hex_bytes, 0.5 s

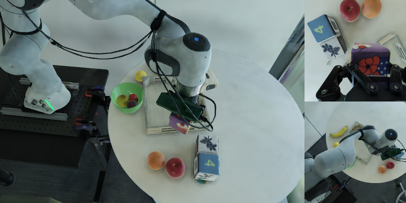R 112 696 438, 1 100 -3, -86 2 52, 71. Camera 872, 0 81 59, 100 0 0

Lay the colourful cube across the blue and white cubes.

A693C78D77E78024E3A7D
